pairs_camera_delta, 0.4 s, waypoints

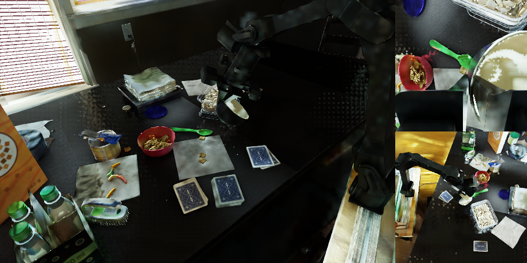R 70 -93 724, -39 65 65, 92 24 32, 4. Camera 503, -6 -79 -61

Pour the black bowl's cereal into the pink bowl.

position x=+22 y=+36 z=+37 rotation rx=+0.8 ry=+3.2 rz=-10.9 grip=-2
